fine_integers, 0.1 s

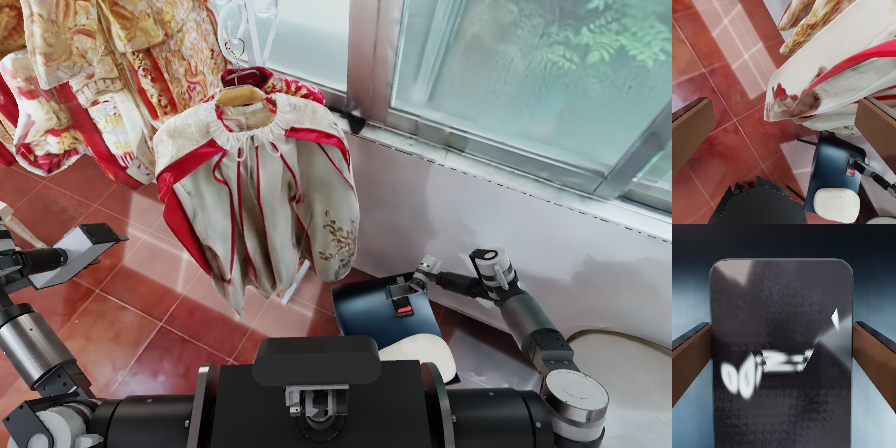R 579 -293 32, 33 6 -94, 19 -98 0, 72. L 365 473 774, 58 -2 -81, 48 -79 37, 74. Camera -101 -18 1558, 56 -2 -83, -2 -100 1
57915,-29334,3197,-30511,-2994,-5312,7195,36474,47278,77430,26550,8868,8418,7400

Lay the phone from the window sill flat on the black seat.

57917,-29341,3003,-30512,-2998,-5311,6532,36474,47278,77430,26550,8868,8418,7400
